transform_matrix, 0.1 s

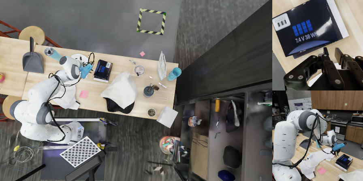R 537 -188 111, 2 -29 -96, -74 64 -21, 23. Camera 158 -611 1397, 14 0 -99, -4 -100 -1
matrix: -0.671 -0.741 0.016 0.537 -0.713 0.639 -0.289 -0.188 0.204 -0.206 -0.957 0.111; gripper: 0.023

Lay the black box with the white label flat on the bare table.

matrix: -0.248 -0.965 0.091 0.520 -0.914 0.202 -0.352 -0.188 0.321 -0.170 -0.931 0.117; gripper: 0.024
